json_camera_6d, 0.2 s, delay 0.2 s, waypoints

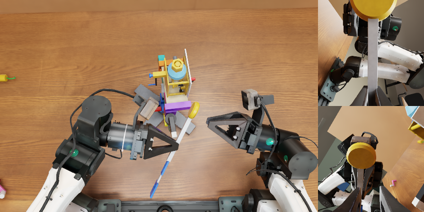R 123 41 620, -97 -24 -6, 0 -25 97, 21. L 31 88 610, 98 17 5, 2 15 -99, 9. Camera 913, 0 -34 -94
{"right": {"position": [0.123, 0.041, 0.620], "rotation": [0.244, -0.938, -0.245, -0.003, -0.254, 0.967], "gripper": 0.021}, "left": {"position": [0.031, 0.088, 0.610], "rotation": [0.176, -0.973, -0.148, 0.023, 0.154, -0.988], "gripper": 0.009}}

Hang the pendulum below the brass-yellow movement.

{"right": {"position": [0.143, 0.029, 0.602], "rotation": [0.318, -0.935, -0.158, 0.041, -0.153, 0.987], "gripper": 0.021}, "left": {"position": [0.006, 0.096, 0.602], "rotation": [0.094, -0.960, 0.262, 0.093, -0.254, -0.963], "gripper": 0.000}}
